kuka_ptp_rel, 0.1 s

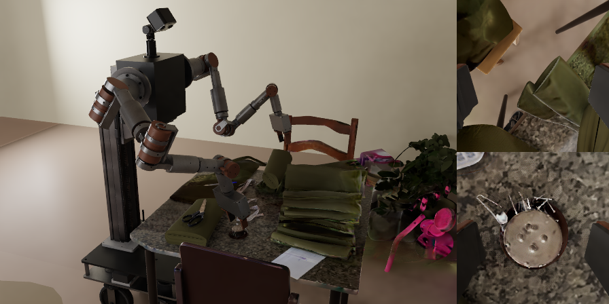R joints -31 42 8 -91 71 55 -4, 458 -298 60, 16 29 -94, 86 -50 0, 66. L joints -114 -107 74 -118 24 119 -27, 463 450 154, 27 1 -96, 63 -76 17, 72. Camera 940 -1742 900, -32 88 -34, 94 34 0

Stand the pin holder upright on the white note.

R: PTP_REL {A1 -0.21, A2 0.10, A3 -0.04, A4 0.19, A5 -0.12, A6 -0.22, A7 -0.06}
R: GRIP(65.6)
